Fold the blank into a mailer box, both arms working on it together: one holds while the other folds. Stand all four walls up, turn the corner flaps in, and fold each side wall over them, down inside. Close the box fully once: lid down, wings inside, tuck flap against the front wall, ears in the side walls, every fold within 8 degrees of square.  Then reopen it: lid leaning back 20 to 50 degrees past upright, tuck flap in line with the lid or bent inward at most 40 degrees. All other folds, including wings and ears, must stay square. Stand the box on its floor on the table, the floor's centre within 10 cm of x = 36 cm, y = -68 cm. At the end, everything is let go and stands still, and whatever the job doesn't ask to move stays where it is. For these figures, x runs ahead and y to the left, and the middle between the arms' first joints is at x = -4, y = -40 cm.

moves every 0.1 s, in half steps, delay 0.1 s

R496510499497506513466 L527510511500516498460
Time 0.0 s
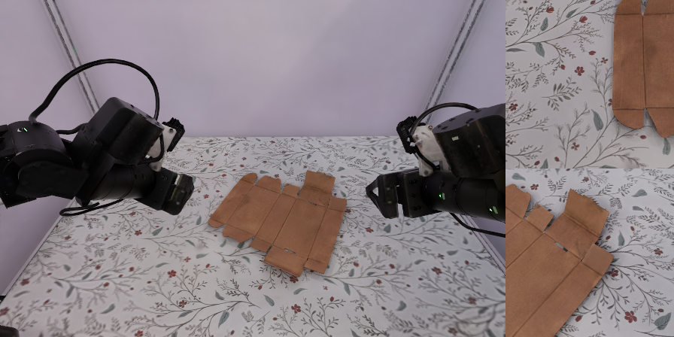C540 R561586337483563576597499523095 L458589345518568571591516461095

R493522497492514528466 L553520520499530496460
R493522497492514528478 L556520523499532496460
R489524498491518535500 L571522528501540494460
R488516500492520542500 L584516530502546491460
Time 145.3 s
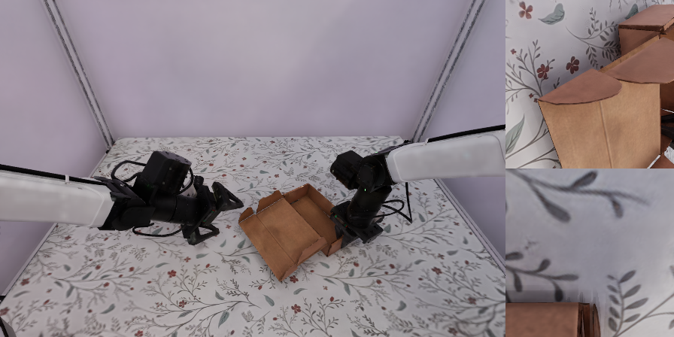C540 R552644344483598496549505413008 L486620349572558537557420515095

R567484486500544480500 L558444513524496440500
R562486485500536480500 L553450512523496442500
R557488488500526480500 L549448512524496440500
R551488490500518480500 L548442513524496440500
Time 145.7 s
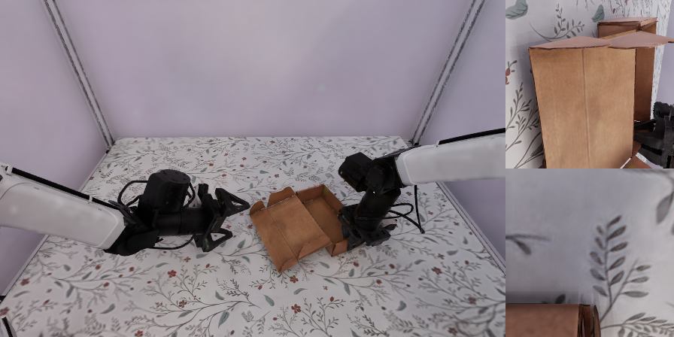C540 R555644343482598496536503407008 L491625350580544541541410515095

R549490490500514480500 L546438513526496439500
R549492490500512480500 L541438512526494439500
R549492490500512480500 L535440511524494448500
R551492490500512480500 L526442509520496459500
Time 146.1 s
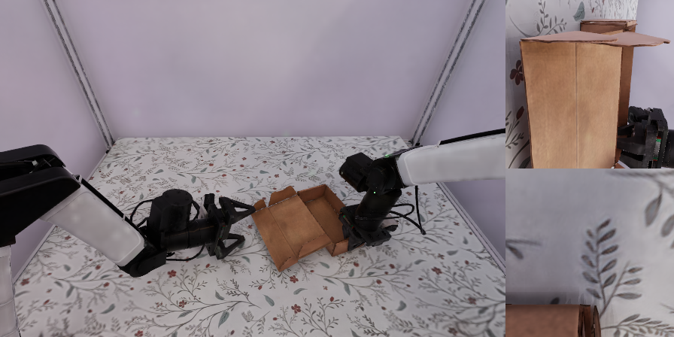C540 R555644343482598496536503407008 L496629350585528544525404513095

R551492490500512480500 L520440506518496468500
R549492490500512480500 L516440507517498472500
R549492490500512480500 L515450505516498476500
R549490490500512480500 L515460503514498479500
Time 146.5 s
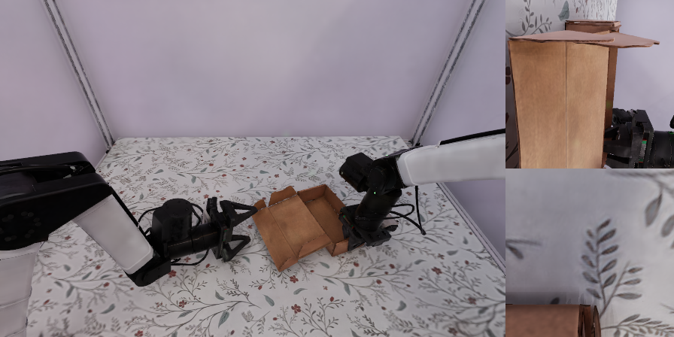C540 R555644343482598496536503407008 L497629351587521546518402512095

R549490490500512480500 L515462503512498481500
R547492492500510480500 L517460503512498481500
R538492494500506482500 L515454505513500483500
R524492497502502487500 L515452505513500483500
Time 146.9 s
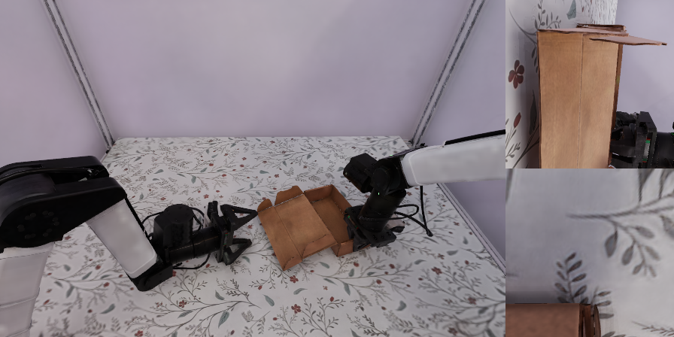C540 R560644342488599496531500405007 L497631350587519546516402511095

R510492500503500493500 L513452505513500485500
R500492502 L513454505511498485500
R493492504 L513454505511498485500
R489494504 L513454505512500487500
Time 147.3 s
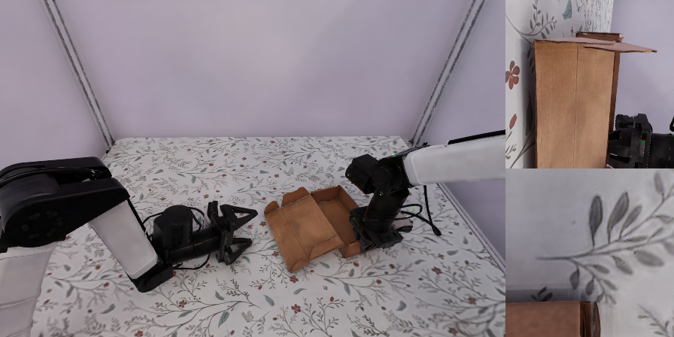C540 R563644342494600496530498405007 L498631350587518546515402511095

R487494505503498505500 L511456506512500487500
R487496505503498505500 L510462508510500490500
R487496505 L506470507509500492500
R489498504 L503482504505500495500
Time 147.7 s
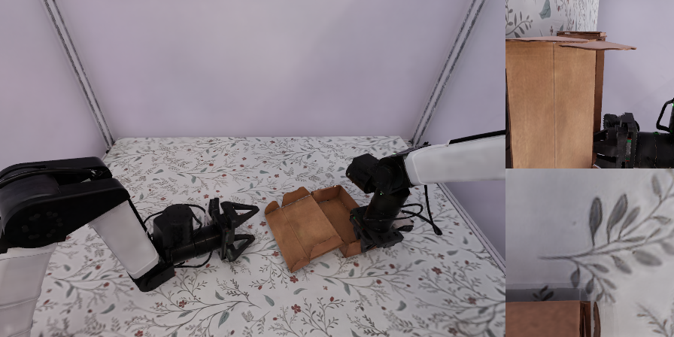C540 R563644342493600497530499405007 L499627351587513547511401508095

R491498504 L500490500
R493498504 L500496500
R493498504
R495498505
